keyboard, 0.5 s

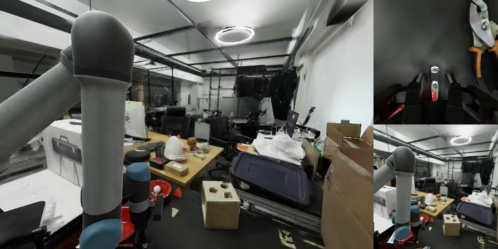R -159 531 427, 0 100 0, 7 0 -100, 34. Camera 556, 0 19 98, 100 -2 0

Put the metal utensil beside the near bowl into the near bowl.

> r1 q1 x34
